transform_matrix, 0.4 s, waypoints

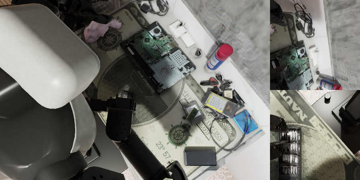R 190 -59 30, 1 0 -100, 63 78 1, 19. L 379 335 227, 79 -22 -58, -27 -96 1, 92. Camera 148 -201 964, 15 23 -96, 84 -54 0
right matrix: -0.780 0.625 0.010 0.190 0.625 0.780 0.001 -0.059 -0.007 0.007 -1.000 0.030; gripper: 0.019
left matrix: 0.558 -0.266 0.786 0.379 -0.149 -0.964 -0.220 0.335 0.816 0.006 -0.578 0.227; gripper: 0.092

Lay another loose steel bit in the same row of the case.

right matrix: -0.783 0.623 0.005 0.187 0.623 0.783 0.001 -0.059 -0.003 0.004 -1.000 0.027; gripper: 0.014
